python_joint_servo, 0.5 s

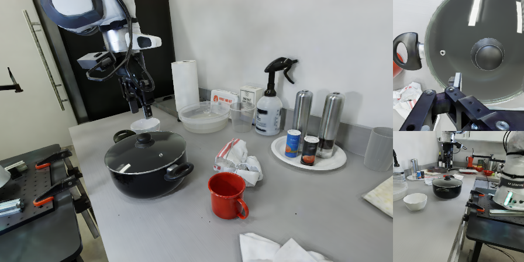R joints 0 -3 -22 -147 -5 146 -24, 423 -163 222, 1 -1 -100, -11 99 -2, 75. Camera 248 -681 409, 51 74 -44, 80 -60 -9
arm.servo_j([0.003, -0.060, -0.378, -2.564, -0.079, 2.542, -0.424])
arm.gripper.move(0.075)

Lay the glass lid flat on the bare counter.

arm.servo_j([0.004, -0.093, -0.388, -2.590, -0.080, 2.522, -0.415])
arm.gripper.move(0.076)
